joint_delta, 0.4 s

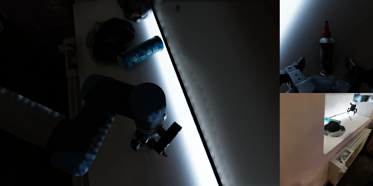R joints -206 -27 36 -103 -90 20, 850 -269 80, 5 -2 -100, -72 -69 -3, 85. Camera 807 -416 702, 3 45 -89, 100 -6 0

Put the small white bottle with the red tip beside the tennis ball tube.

R499501503501500500500
